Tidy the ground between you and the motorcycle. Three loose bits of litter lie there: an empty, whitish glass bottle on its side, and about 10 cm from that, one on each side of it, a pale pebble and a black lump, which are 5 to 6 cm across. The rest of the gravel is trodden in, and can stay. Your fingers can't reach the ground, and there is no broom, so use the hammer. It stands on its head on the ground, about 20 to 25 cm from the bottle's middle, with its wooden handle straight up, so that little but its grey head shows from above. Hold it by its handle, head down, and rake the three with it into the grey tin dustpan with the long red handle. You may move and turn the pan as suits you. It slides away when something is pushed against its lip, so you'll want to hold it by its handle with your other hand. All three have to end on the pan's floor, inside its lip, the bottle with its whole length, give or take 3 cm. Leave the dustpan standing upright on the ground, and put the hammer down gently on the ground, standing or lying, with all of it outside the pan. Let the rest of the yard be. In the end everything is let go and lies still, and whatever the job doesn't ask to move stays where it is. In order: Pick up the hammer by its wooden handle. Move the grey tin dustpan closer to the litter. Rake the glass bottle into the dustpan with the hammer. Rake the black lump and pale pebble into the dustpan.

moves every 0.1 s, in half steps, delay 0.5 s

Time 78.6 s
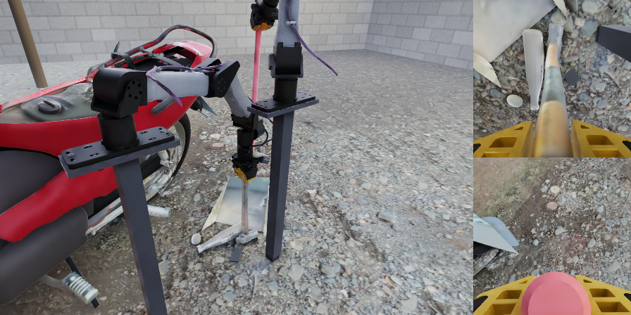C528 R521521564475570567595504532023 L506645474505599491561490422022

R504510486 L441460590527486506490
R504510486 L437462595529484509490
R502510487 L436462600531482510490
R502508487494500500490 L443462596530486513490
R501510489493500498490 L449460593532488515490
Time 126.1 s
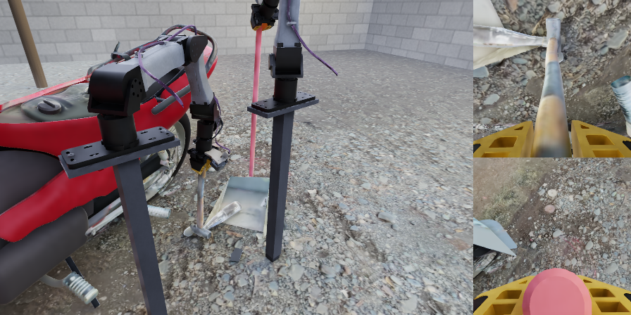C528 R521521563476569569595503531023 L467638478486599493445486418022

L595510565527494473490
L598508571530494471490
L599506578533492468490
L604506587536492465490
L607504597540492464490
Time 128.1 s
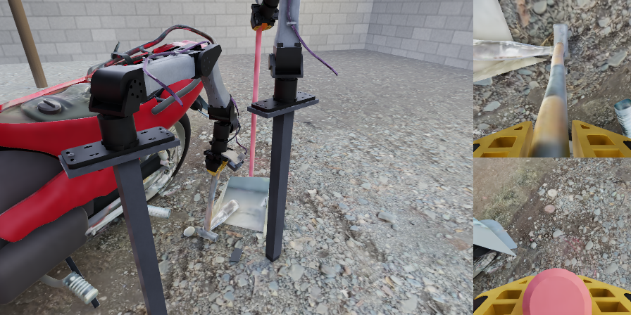C528 R521521563476569569595503531023 L479640479485598490453484413023

L551490612548504476490
L544490613550502478490
L540490614549502480490
L540490614549502480490
L540490614549502480490
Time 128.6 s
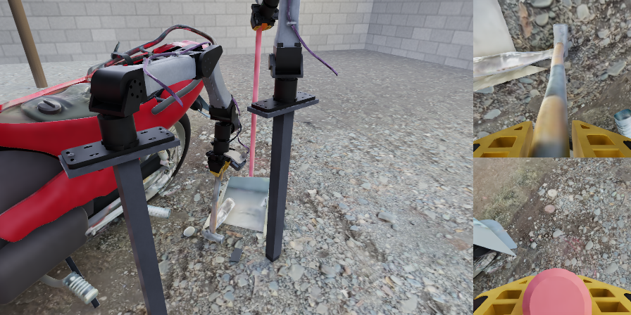C528 R521521563476569569595503531023 L483641477491599487453484413023

L540490614549502480490
L540490614549502480490
L541490613549502480490
L538490613549502480490
L540490614549502480490
L540490614549502480490
L500500500500500500490
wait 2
L500504503
L499506501
L499506501
L497510497503510500490
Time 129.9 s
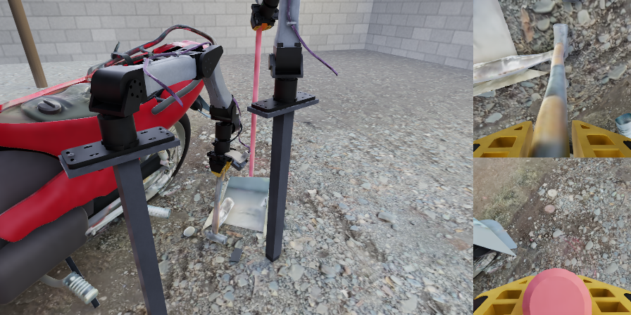C528 R521521563476569569595503531023 L484640477491599487453484413023

L498514494504520499490
L503514492507530499490
L510516491509536498490
L523506499512536495490
L535494512515532492490
L538486522517528493490
L539478532519524491490
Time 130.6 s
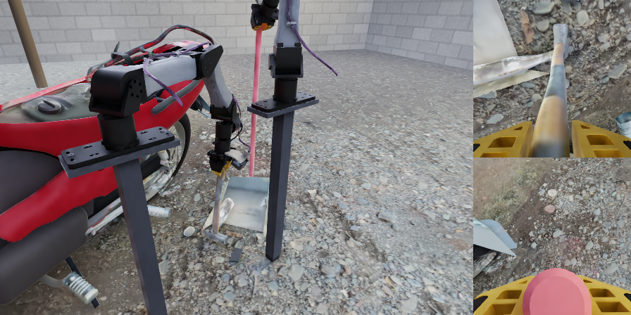C528 R521521563476569569595503531023 L484641477491599487449484416023

L536474540522524491490
L535470549525522492490
L536466556526520490490
L540464563528518489490
L548460572531514486490
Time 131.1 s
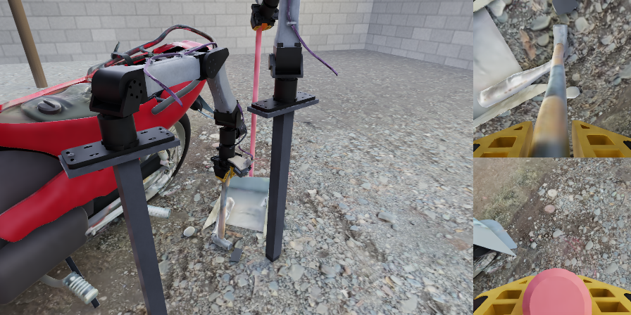C528 R521521563476569569595503531023 L490644473494599489434488426023

L556458579534512481490
L564458588537510478490
L571456595538508477490
L576456604540506473490
L582454611543504470490
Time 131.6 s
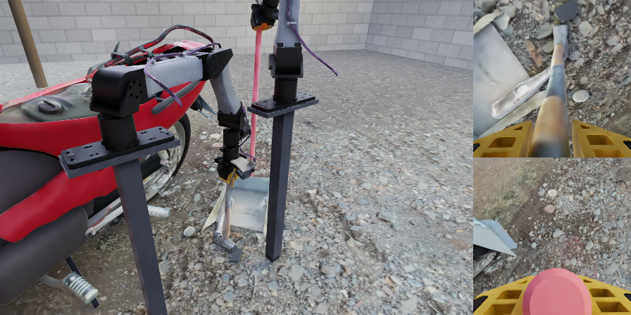C528 R521521563476569569595503531023 L493644472495599489428489432023

L585454620546502467490
L584454628549500465490
L581454637552496465490
L574456641553494466490
L568456646554492468490
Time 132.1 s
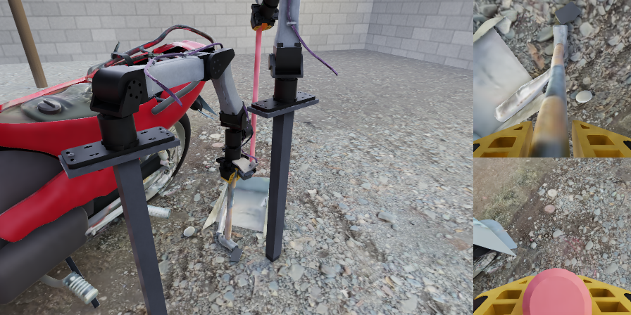C528 R521521563476569569595503531023 L495644471496599490426490434023

L554462631550490472490
L527472588532490482490
L496490535512490495490
L477508499497490500490
L475512493494490502490
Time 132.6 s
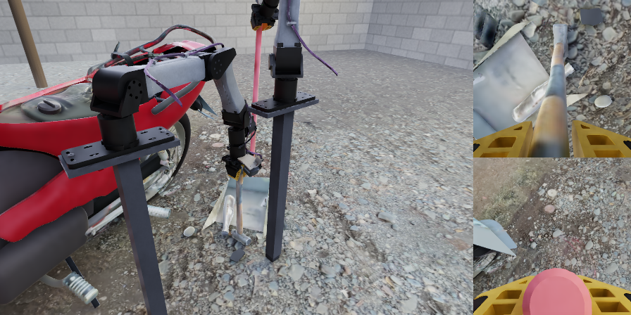C528 R521521563476569569595503530023 L505642481509600502426508433023

L475512493494490502490
L476510494496490501490
L480510496497490503490
L483508499499492501490
L484504500
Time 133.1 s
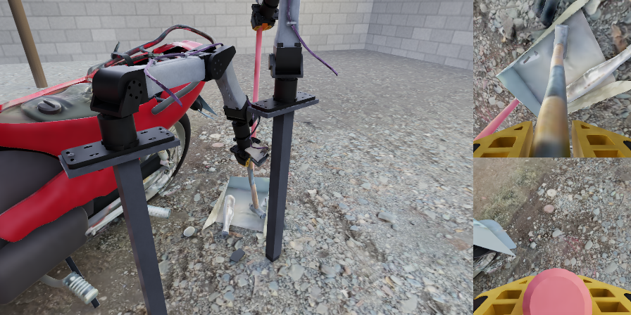C528 R522521563476569569595503530023 L511637493518597518427525436023

L487502503
L490500506
L498496510
L503492513
L506492510
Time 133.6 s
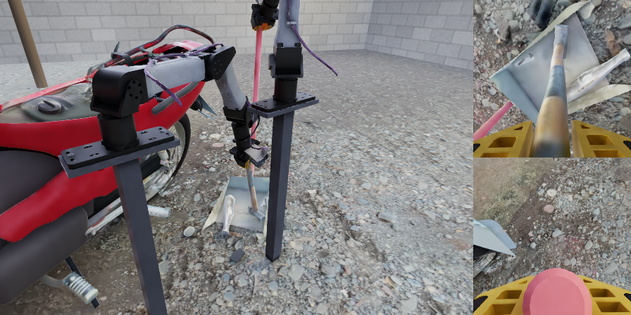C528 R522521563476569569595503530023 L510638491517597516429523434023

L506492510
L506492510
L505494509
L505494506
L505494506
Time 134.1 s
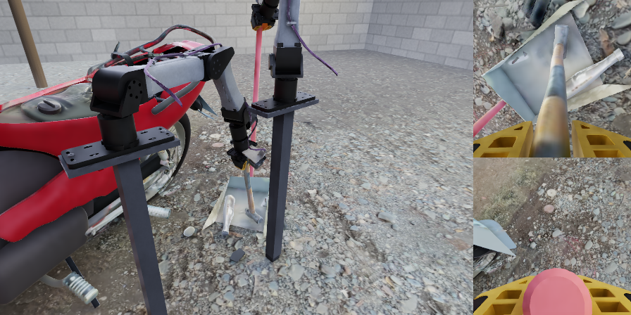C528 R522521563476569569595503530023 L508639491516598515430522432023

L504494504
L502494506
L502494506
L504494504
L504494504
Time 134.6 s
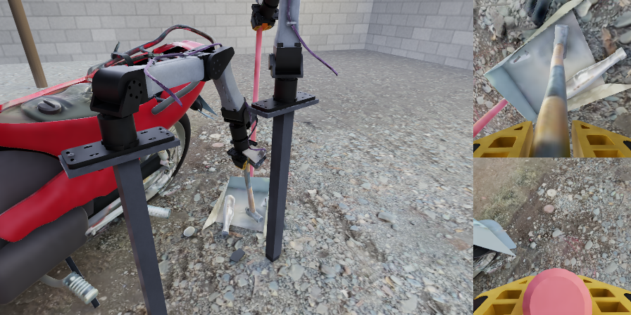C528 R522521563476569569595503530023 L508639491516597516430523432023

L504494504
L502494506
L502496506
L502496506
L505476503498496504490
L508458503495492507490
L502440496491484511490
L499422490488480513490
L488422471484478515490
L476420457484478515490
L464428447484478515490
L454442439484480515490
L446458433483480517490
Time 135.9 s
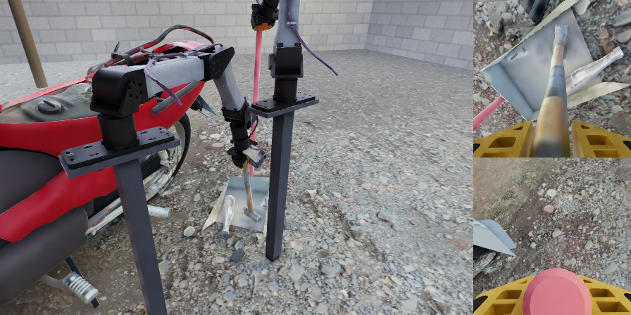C528 R522521563476569569595503530023 L507639490512598515433519429023

L439470428482480519490
L435478432482480519490
L430480436481480517490
L430482445481482517490
L426484453481482517490
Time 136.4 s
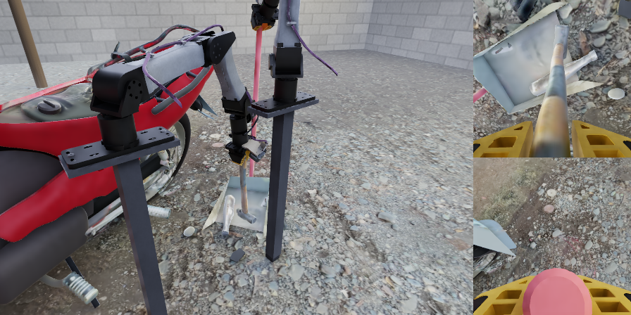C528 R522521563476569569595503530023 L503631483507599509441512420023

L422486460481482517490
L419488460481482517490
L418490452479484519490
L416494444475484520490
L416496435472486520490
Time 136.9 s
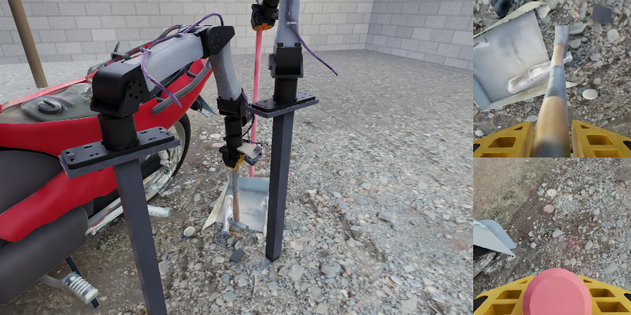C528 R522521563476569569595503530023 L497632475503600504447505415023

L415498431470486521490
L427496426470490521490
L439494425470494521490
L451494426472496520490
L456492426472496517490
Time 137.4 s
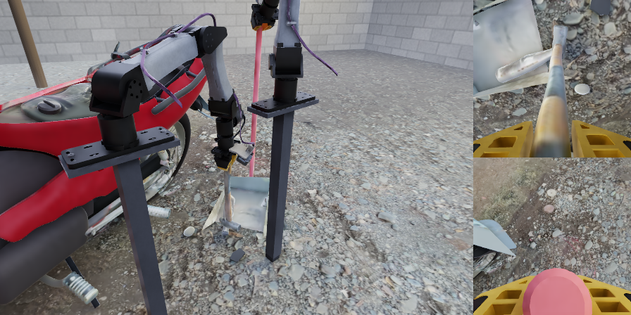C528 R522521563476569569595503530023 L489633478503600504454505411023

L458492425472496517490
L458492425472496517490
L460492431472498517490
L467490444475498514490
L470492451477498513490
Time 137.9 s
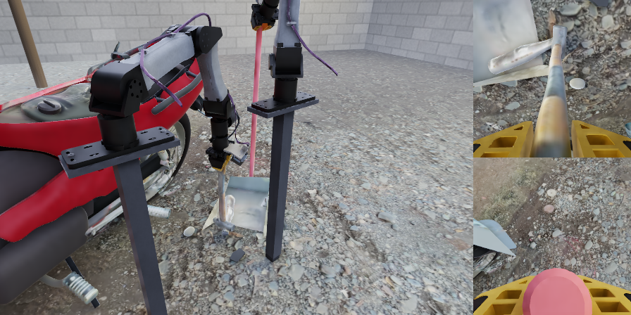C528 R522521563476569569595503530023 L485634478501600504457504410022

L473496454481498512490
L476498460482500510490
L480502462484500509490
L484504466485500508490
L486504469487500506490
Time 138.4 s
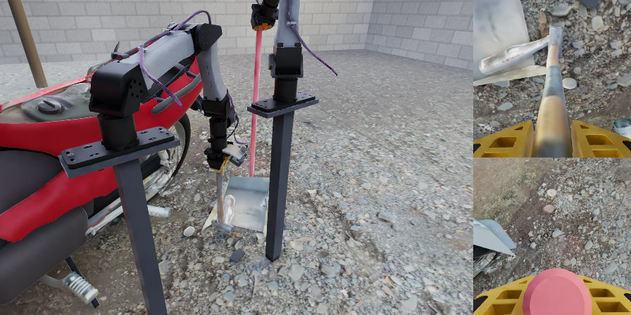C528 R522521563476569569595503530023 L483633474499600500458499409022

L490504474488500505490
L493504480490500504490
L495504486494500502490
L498504491
L499504496
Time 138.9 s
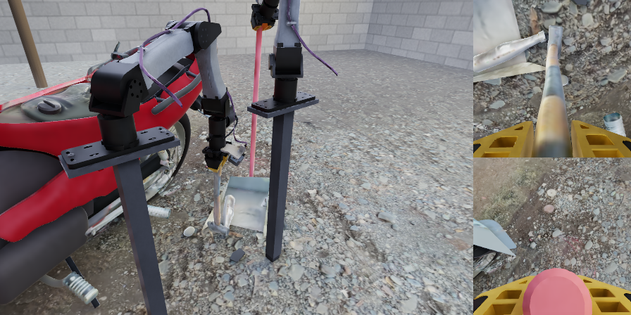C528 R522521563476569569595503530023 L481632471496600496459495409022

L500504497
L500504497
L500504497
L500504497
L500504497
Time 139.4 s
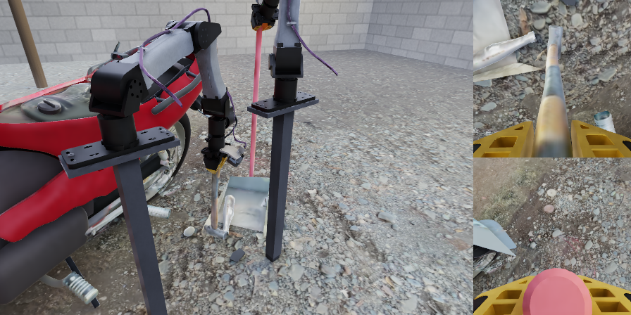C528 R522521563476569569595503530023 L480632469495600493459491409022

L500504497
L500504497
L500504497
L500504497
hold
L504514507497504500490
L508524515497506500490
L513534523497508500490
L513552526497510500490
L510564515494514500490
L504566499490514504490
L498562483486516505490
L495558473484514506490
L496558474486514505490
L500558479489514502490
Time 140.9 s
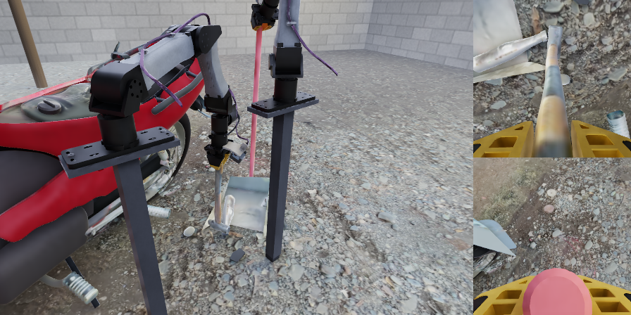C528 R522521563476569569595503530023 L484633478497600497458496409022

L502556485493512501490
L506556489496512498490
L511554498500512497490
L518552505504512496490
L523550511509512492490
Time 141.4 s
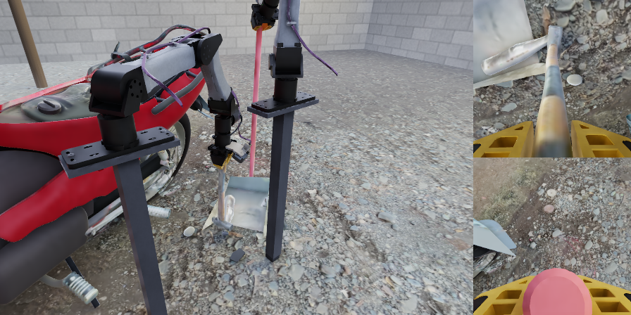C528 R522521563476569569595503530023 L486634482496600496454494411022

L529548520512512489490
L535546528516512488490
L539544535521512487490
L544544544524512484490
L549542553527512482490
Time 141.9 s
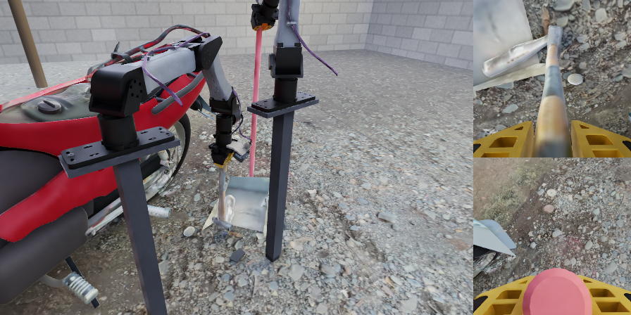C528 R522521563476569569595503530023 L486635483495600494453493412022

L553542560532512479490
L558540566535512477490
L562540573538512474490
L567538579544512472490
L571538587547512469490
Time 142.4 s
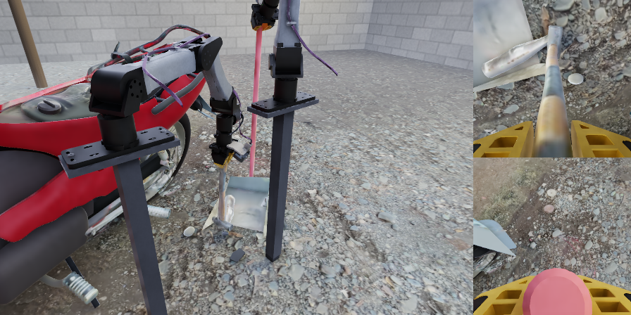C528 R522521563476569569595503530023 L486635484495600494452492413022

L574538592552512468490
L578538597555512465490
L582538601556512464490
L583538600558510462490
L584538604559510461490
L584538604559510461490
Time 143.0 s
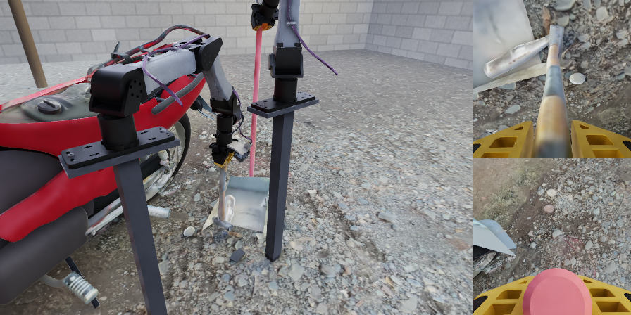C528 R522521563476569569595503530023 L487635484495600495451494413022

L584538604559510461490
L586538603559510461490
L586538603559510461490
L584538604559510461490
L586538603559510461490
L584538604559510461490
L584538604559510461490
L584536604559510461490
L584538604559510461490
L584538604559510461490
L584536604559510461490
L584536604559510461490
L500500500500500500490
hold
L503502503
L505504506
L501488501503492497490
L496472498501482499490
L492466497501468499490
L493458507504458496490
L492456515506448498490
L490454516506440498490
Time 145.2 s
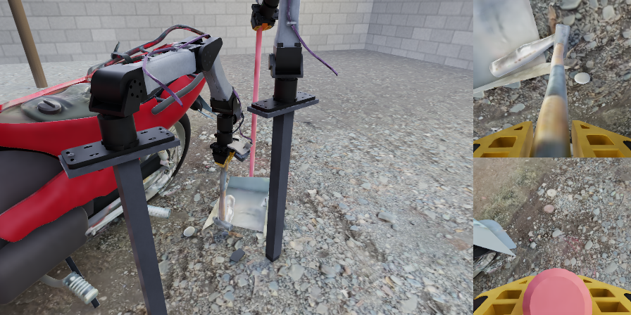C528 R522521563476569569595503530023 L487635485496600497451496413023

L485452519506422498490
L479450521507408496490
L474450525509394498490
L473450529511388498490
L474450531513386499490
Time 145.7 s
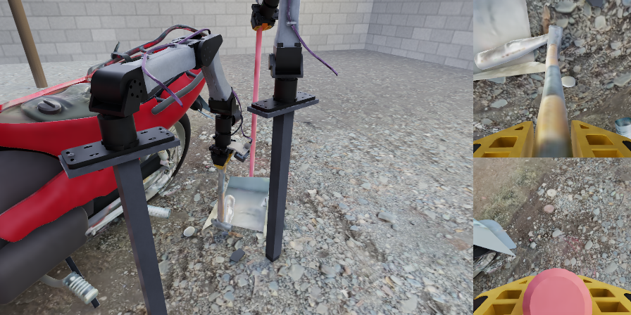C528 R522521563476569569595503530023 L485635481496600494471493404022

L476450530514384498490
L476452527513384499490
L476454524513384499490
L477460523513388499490
L478466517511390498490
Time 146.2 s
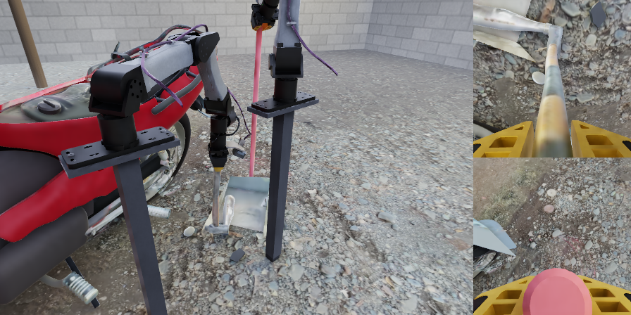C528 R522521563476569569595503530023 L480634476497600491529492405022

L481472517510400499490
L483478517510406499490
L486482518510418499490
L487488519510426499490
L493484522509448498490
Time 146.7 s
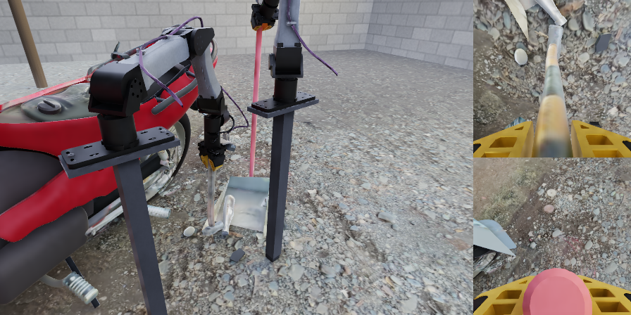C528 R522521563476569569595503530023 L476633474500600493582496442022

L496482525509466498490
L494482524509480498490
L496480522506488498490
L496480520506492498490
L493480517504494499490
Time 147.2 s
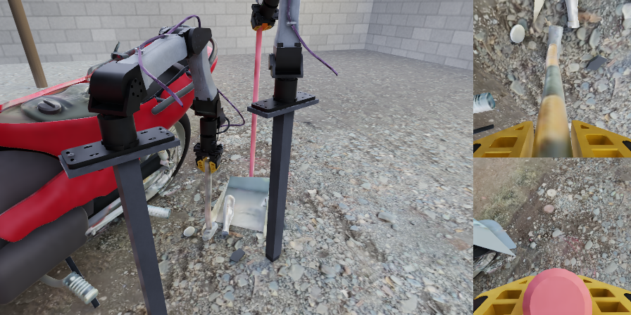C528 R522521563476569569595503530023 L474634472501600494599499485022

L495482515504494499490
L498482515
L502482514
L505484514
L505488512
